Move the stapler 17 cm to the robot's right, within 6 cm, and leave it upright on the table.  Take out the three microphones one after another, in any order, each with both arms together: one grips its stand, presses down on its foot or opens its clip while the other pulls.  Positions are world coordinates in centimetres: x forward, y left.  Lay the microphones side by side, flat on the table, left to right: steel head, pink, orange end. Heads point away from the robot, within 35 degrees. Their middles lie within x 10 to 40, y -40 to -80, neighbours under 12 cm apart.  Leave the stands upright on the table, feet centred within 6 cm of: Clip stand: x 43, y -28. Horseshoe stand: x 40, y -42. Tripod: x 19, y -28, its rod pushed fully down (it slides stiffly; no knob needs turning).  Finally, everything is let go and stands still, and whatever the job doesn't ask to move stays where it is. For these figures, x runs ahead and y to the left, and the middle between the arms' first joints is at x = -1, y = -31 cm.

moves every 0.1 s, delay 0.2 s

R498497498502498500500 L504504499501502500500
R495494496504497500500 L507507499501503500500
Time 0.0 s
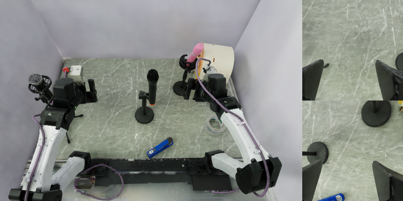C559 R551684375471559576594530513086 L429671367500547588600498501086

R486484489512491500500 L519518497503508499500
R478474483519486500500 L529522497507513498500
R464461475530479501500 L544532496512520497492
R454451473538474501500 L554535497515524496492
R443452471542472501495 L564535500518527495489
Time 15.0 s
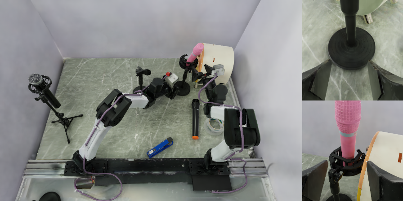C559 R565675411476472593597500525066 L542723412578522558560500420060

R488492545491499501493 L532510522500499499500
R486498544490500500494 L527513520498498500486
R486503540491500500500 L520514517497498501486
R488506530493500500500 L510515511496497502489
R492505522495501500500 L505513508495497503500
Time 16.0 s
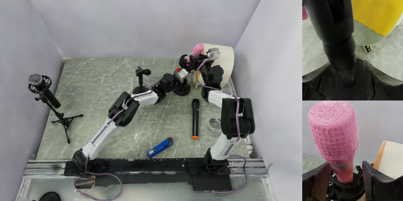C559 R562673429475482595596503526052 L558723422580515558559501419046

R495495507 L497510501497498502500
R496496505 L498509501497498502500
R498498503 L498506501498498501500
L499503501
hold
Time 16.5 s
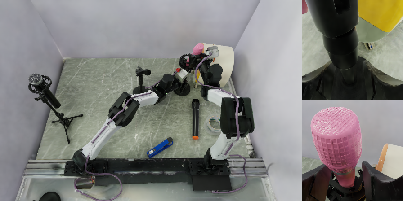C559 R560672431475482595596504526052 L557725422579517559560501420046

hold
hold
hold
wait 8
R500499500500500500460 L500499500500500500460
R499499500500500500460 L500499500500500500460
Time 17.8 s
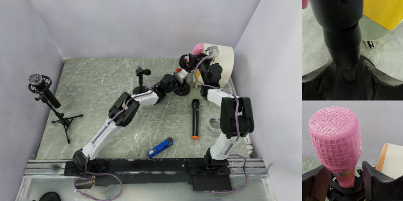C559 R561672431476482595597504525052 L557726422578518560561500421046

R499499500500500500460 L500499500500500500467
R501499500500500500467 L500498500500500500485
R501499500500500500467 L500498500500500500485
R501499500500500500467 L500499500500500500485
hold
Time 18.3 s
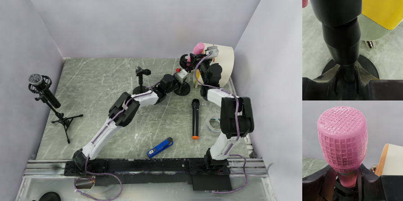C559 R560672431475482595597504526034 L557726422578518560561500421016

R501499499
R501495498 L500500500
R502492497 L500501500
R503481495 L500502500
R504471492 L500503500
R505454486 L500502500
R506438481 L500502501
R507423477504500501490 L500502501
R509412474506500501490 L499502501
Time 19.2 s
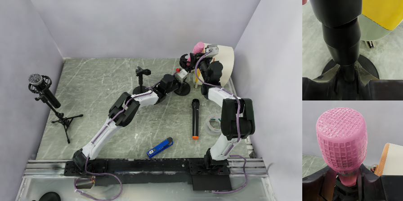C559 R560671431475488596596504526034 L557726422578518560561500421016

R509436470498501500490 L500500500
R509469469487502500490 L500499500
R508508464472503499490 L497493499
R508530458462504498490 L494488498
R506549451453506497490 L483483492501498500490
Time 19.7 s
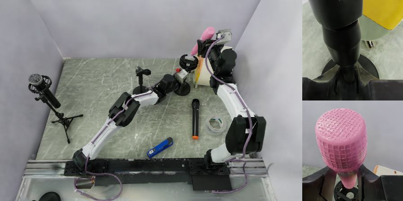C559 R562643423476481595597503525034 L557726422578519560561500421016

R504561445448507496490 L474479485500497500490
R498576443445508495490 L456478478500495500490
R490589441442508495490 L445477476501493500490
R486599440440508495490 L437477479502491498490
R487603442440510495490 L433477486503490497490
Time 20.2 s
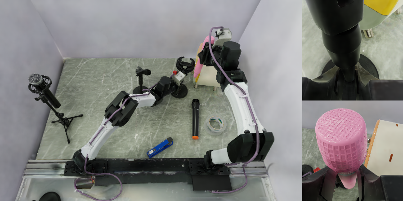C559 R563654408482532593598510516034 L550726416577521560562500421016

R490605441440511494490 L442481495504490496490
R492600438442511494490 L451485501505491496490
R494593437445511494490 L467490505505493496490
R495587437447511494490 L476495505504494497490
R497582443454510495490 L482497505503495498490
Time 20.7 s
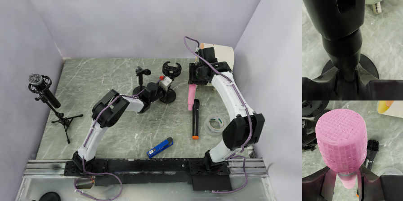C559 R555689390491586551600509502034 L532726408573522565567499426016

R497580447459509495490 L484499505502496499490
R498574455469507497490 L485499506502496499537
R498568461476506498490 L486499506502496499537
R498555472485504499490 L486499506501496499533
R497545482492503500490 L487502503500497500500
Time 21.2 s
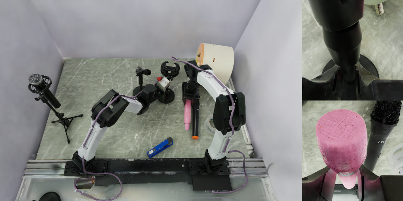C559 R554719376500600505600501491034 L530725409572519567568500427034

R497534488495502501490 L489503501
R497528488496502501490 L489504500
R498520487495502500490 L491502500
R499516484494502500490 L494498501
R500512482494502500517 L499494501
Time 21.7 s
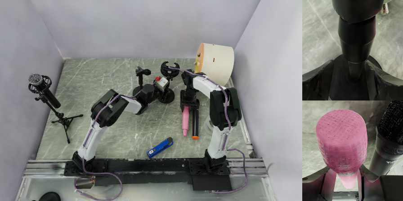C559 R554732375500600500599500489034 L528727409570519569570500428052

R500511481493502500517 L501492501
R500510481493502500516 L501493500
R500509481493501499500 L501493500
R500509480493501499500 L501494500
R501509480492501499500 L501494500
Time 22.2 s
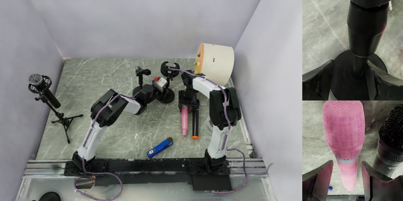C559 R554733375499600502599501489050 L527727410570519569571500429052

R501508482493501499500 L501494500
R501503487495501500500 L500495499
R501499491496501500500 L499496498
R500487494 L492497491
R499476495499499500500 L485498485
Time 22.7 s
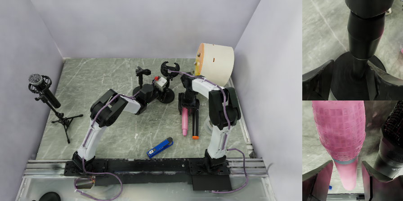C559 R553735372500600497599500488050 L527726410570518569571500429052

R495460491499494500500 L471494473500499501500
R490445491502488500500 L461487467500498500500
R481439482504477501500 L447479462500495500505
R475439471504467502500 L439472462500492500505
R471449456503456502506 L432469462499490501508
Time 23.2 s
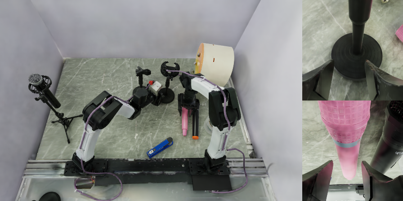C559 R552729368501600493600499492050 L517725400569522569571500430052

R469458449501450501506 L428470463498488502505
R468466448501446501508 L425475463495486503506
R470473446501445501500 L422485462492484505500
R475481449500445500505 L420493462489483507500
R478485453500446500500 L418499462486482508500
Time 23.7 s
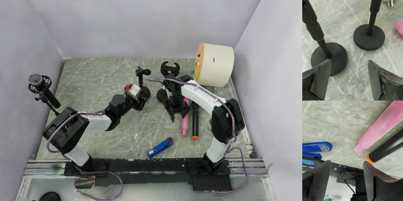C559 R536714352501600497589501546057 L489705384559516579580501440062

R481490460500446500500 L417503461483481508500
R482494464501445501500 L417509460481480509500
R483496467501444501505 L419515457479478508500
R482497470501443502505 L420519456477476508500
R480497473502443503506 L421514456477473506500
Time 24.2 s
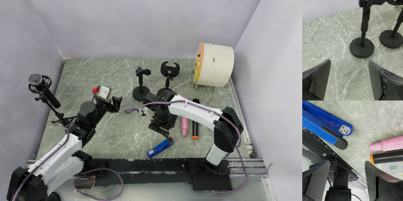C559 R525712333503600497540502592061 L457685371538510592592500462063

R479498474502443503500 L421502456480470503500
R480498477502448503500 L423500456482467501500
R480498482502454504500 L425501455484465499500
R485497490502465504500 L431506458485465498500
R489498495502474503500 L435508461486465497500
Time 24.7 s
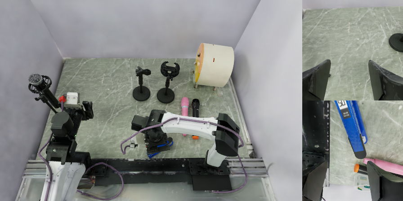C559 R518713319505600498474503597068 L424677355497516599600500503063

R494497500501484503500 L450511469488472496500
R496497502501490502500 L461510476490478496500
R498497504501494502500 L477509486492487496500
R498497503502496502500 L486506492493493497500
R498497503502496502500 L495504498494499497500
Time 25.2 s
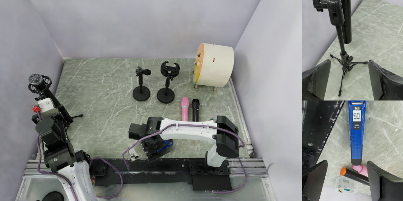C559 R515714316504600499451503587068 L399676341452522585587500550063

R499497503502497502500 L499504501494501498500
R499497503501497502500 L501504503495502498500
R500496502 L502504504494503498500
R500496502 L501504503494502497500
R500496501 L501504503494502498500
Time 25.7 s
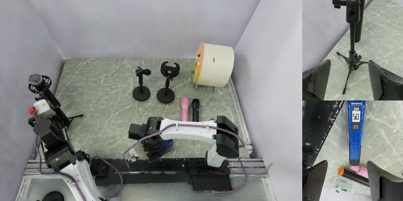C559 R515714317504600499449503586068 L396677339447523582584499555063

R500498501 L501504503495502498500
L501505502496501498500
L500504500
hold
hold
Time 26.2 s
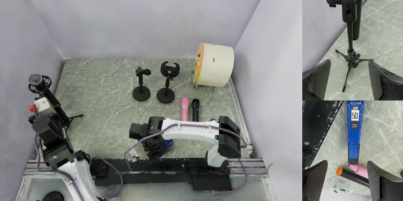C559 R515713317502600500447501585068 L396678340449528582585500553063

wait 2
R499504501 L497500503502500501500
R499506501500501499500 L496500506503500502500
R498516503501501498492 L490501516508501505500
R496525505501501497492 L485502525512501508500
R495539506501501497489 L479505535516501510500
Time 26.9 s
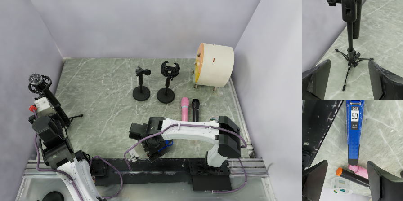C559 R514713317501600500447501585068 L396678340449528581585500553063

R494548507501502497494 L476500540519501512500
R494547506501502498495 L477492538520501512477
R493542506 L480487534518501511477
R492530505 L486482524515501509483
R493521504 L491481516513500508500
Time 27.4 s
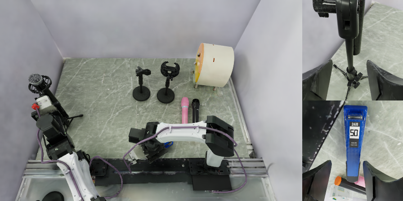C559 R515725318506600500447503585055 L390684351448516584585500553057

R495513504 L496485509510500506500
R496509503 L499492504507500504500
R499507503 L499498502504500502500
R501507502 L499503501
R502507502 L499505501
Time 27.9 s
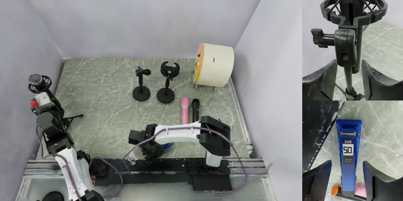C559 R513732318503600501447500585054 L386678357448502585585501552040

R503506502 L500505500
R503505502 L500502500
R502503501
hold
hold
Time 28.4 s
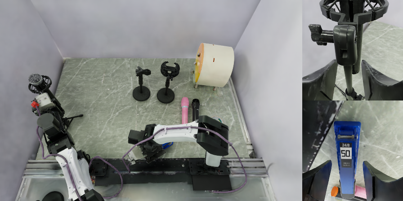C559 R513734319504600501448501585054 L386680357448501585585501552040

hold
hold
R500500499500500500460 L500501499500500500460
R500500499500500500460 L500501499500500500460
R500500499500500500460 L500501500500500500474
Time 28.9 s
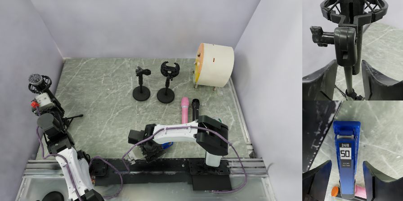C559 R513734319505600501449501586049 L386679357448500585585501552033

R500500500500500500476 L501501501500501500492
R500500500500500500476 L501501501500501500492
R500500500500500500476 L500501500500500500492
R500498499 L501499501
R500497500 L501497501
R502490500 L500487500
R503484500 L500478500
R511478501500504501490 L502463501500501500492
R521471502500508501490 L504449502500502500492
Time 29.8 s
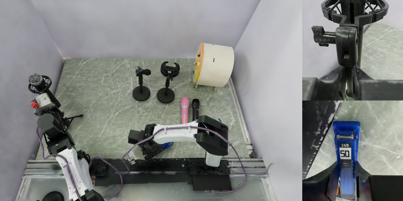C559 R513734319505600501449501586024 L386679357447500585585501553009

R538470504500514501490 L516440506502506501492
R552472505501518501490 L527433511506511503492
R564480504500520500490 L546439517509517504492
R569486502500521499490 L557449520509521504492
R565490501500519499490 L567458521509524503492
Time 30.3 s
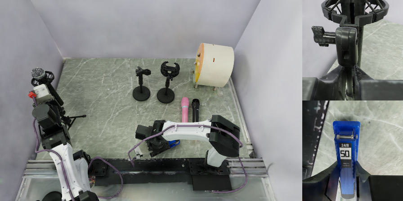C559 R523729321503600501461500592024 L391672360455510589589501545009

R559493500500516500490 L571462519509524502492
R545498500500511500490 L571460515511521501492
R535504499500508500490 L571458512512519500492
R521509499500504500490 L570456508513517499492
R511513500 L568452506515514497492
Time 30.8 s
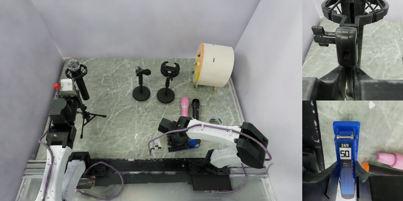C559 R546728321504600500484500599024 L422671368492513599600502507009

R502511502 L567447502517512495492
R496508504502498503490 L567444501517510493492
R495504505502498503490 L566443496517508490492
R496501505501498502490 L566441493517506488492
R498500503501498501528 L565442487516505485492
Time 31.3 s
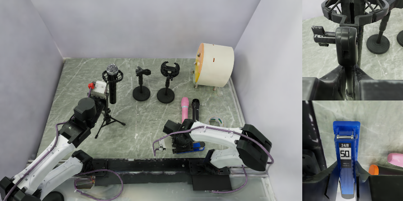C559 R551733320506600499488502599024 L452675368520519596597508478009

R499498503500498500528 L564445484515503483492
R499496502500498500526 L560449482514502481492
R500493502 L556452481513500479492
R499482502 L544459485511498478492
R499472503500499501500 L534465489509497478492
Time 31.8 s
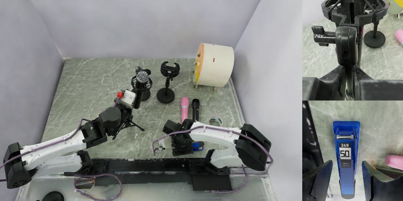C559 R550734321505600500488501599051 L483674359539514591591511460009

R496454510501504505500 L518473497508495479492
R494441516503508509500 L508483501507495481492
R493434525503517515505 L501493503505495484492
R495434529502524518505 L499498503504496487492
R493436533502530524509 L499495503503497489492
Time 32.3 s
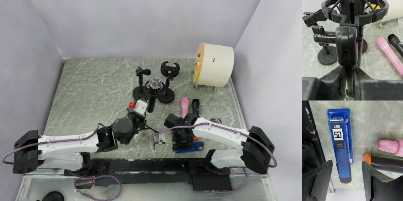C559 R549723325501600502495498600052 L498676353543505590590506457009

R489437535503532528505 L499499502502498492492
R480432532508530535508 L500503500501500495492
R473427531512528539505 L501507499500501498492
R465419528518523544508 L502508499
R459412529523521547505 L502510498498502501492
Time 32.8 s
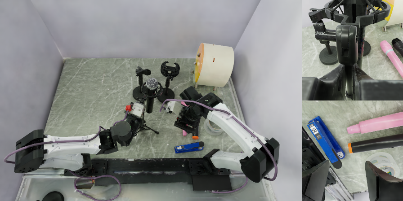C559 R548701339476596514537496593063 L495678354538500592592502462009

R451407530528517549508 L503511498498502502492
R446402530531514550506 L503511498498502502492
R439399529534510550509 L503511498498502502492
R434398527537507550505 L503511499498502502492
R437408523535504546507 L503511498497502502492
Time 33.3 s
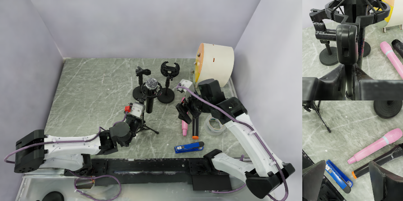C559 R537676348444568547563498578075 L495678354538498592592501462009

R444416522533505542505 L503511499497502502492
R460427521528505535500 L503511498497502502492
R472436517524505529500 L503511499497502502492
R485448513518504522500 L503511498497502502492
R492460508513503516500 L503510498497502502492
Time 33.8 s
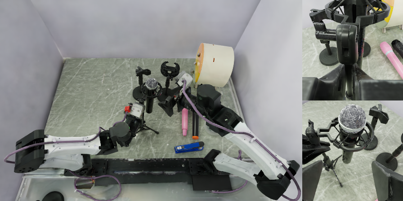C559 R516657353426523563564500576083 L495678354538498592592501462009

R495468504510502511500 L503510498498502502492
R497474501508501509500 L503510498498502502492
R497477500507500507500 L503510499498502502492
R498480499506500506500 L503510499498502502492
R498480499506500506500 L503510499498502502492
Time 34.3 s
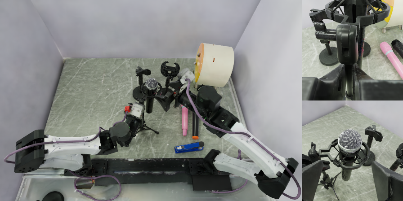C559 R514651356426510567567501574083 L495678354538498592592501462009

R498482499506500505500 L503510498498502502492
R499485499505500504500 L503510498498502502492
R500490499503500503500 L503510498498502502492
R501494499 L503510499498502502492
R501497499 L503510499498502502492
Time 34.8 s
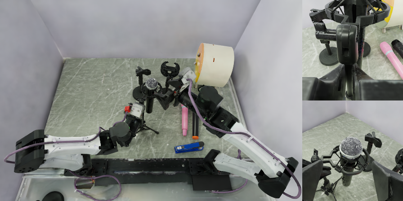C559 R513647356426504567567501574083 L495678354538498592592501462009

L503510499498502502492
L503510498498502502492
L503510498498502502492
L503510498498502502492
L503510499498502502492
L503510499498502502492
L503510499498502502492
R498502502 L503510498498502502492
R497503504 L503509498498502502492
R490506511 L502507499498501501492
R484509518500501499500 L501505499
R477512526 L501504500499500501492
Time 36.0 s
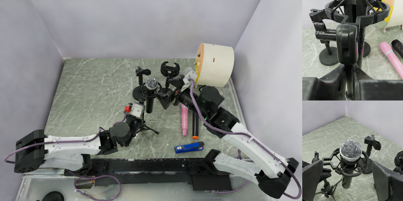C559 R513646356426502567567501574084 L495678354538498592592501462009

R474512529501502500500 L500502500500500500492
R476510527502502502490 L500501500
R479507524503502503490
R484504518504502503492
R488505514503501503500
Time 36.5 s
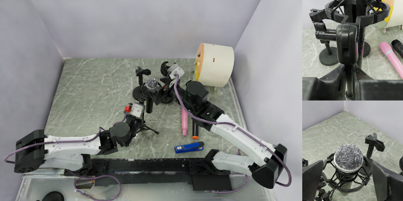C559 R504654365427506568568501573078 L495678354538498592592501462009

R492506509502501502500
R494506506
R496505504
R497504503
R498505503
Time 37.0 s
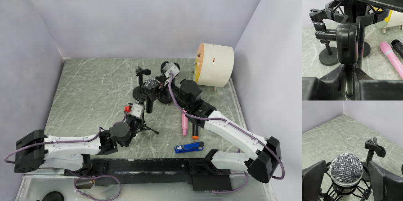C559 R501655369427503568569501573074 L495678354538498592592501462009

R498506503
R498506502
R498506502
R499503501
hold
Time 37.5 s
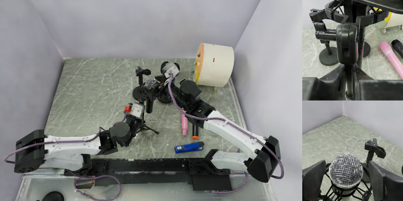C559 R501656369427503569569501573074 L495678354538498592592501462009

hold
hold
hold
hold
R500500500500500500460
R500500500500500500460
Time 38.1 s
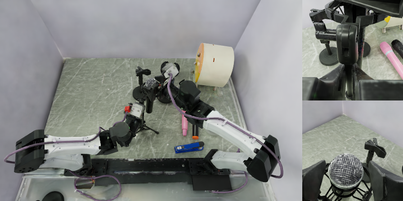C559 R500656370428503569569501572074 L495678354538498592592501462009

R500500500500500500460
R501500500501500500460
R501500500501500500460
R501500500501500500460
hold
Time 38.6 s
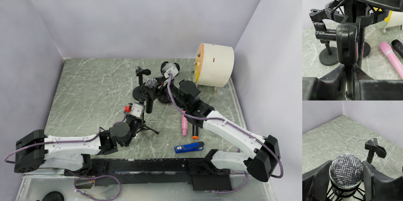C559 R500656370427503569569501573052 L495678354538498592592501462009

R500499500
R501495501
R501491501
R501481502
R502470503
R503451504
R504437505
R505419505
R506416506
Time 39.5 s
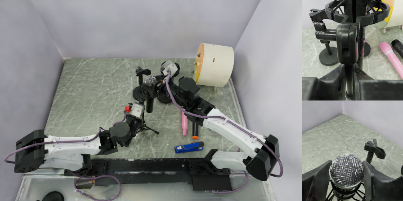C559 R500652370428505569569500572052 L495678354538498592592501462009

R506420505
R506425505
R507433503497498498490
R508440502496498498490 L500500500
R512459501495499497490 L499498500
